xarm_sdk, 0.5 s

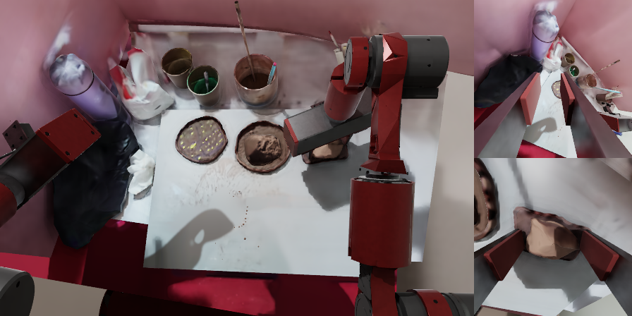R 538 -244 39, 1 0 -100, 42 -91 0, 68. L 448 122 268, 66 5 -75, 50 -78 39, 23. Camera 283 -163 731, 30 12 -95, 7 -99 -10
right.set_servo_cartesian([538.0, -243.9, 39.3, 180.0, -0.4, 25.0])
right.set_gripper_position(624)
left.set_servo_cartesian([448.3, 122.1, 268.2, 152.6, -32.6, 48.2])
left.set_gripper_position(210)

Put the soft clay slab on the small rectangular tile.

right.set_servo_cartesian([537.9, -243.7, 68.5, 180.1, -0.4, 25.0])
right.set_gripper_position(751)
left.set_gripper_position(207)
